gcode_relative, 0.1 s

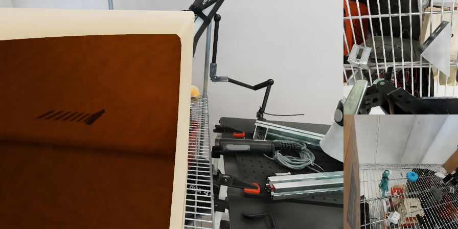R 605 -101 98, -1 -4 -100, -1 100 -4, 88. Camera 402 604 482, 16 -88 -45, -98 -17 0

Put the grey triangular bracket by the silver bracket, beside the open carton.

G91 G1 X-0.2 Y3.4 Z-0.1 A0.2 B0.1 C0.3 S89.2
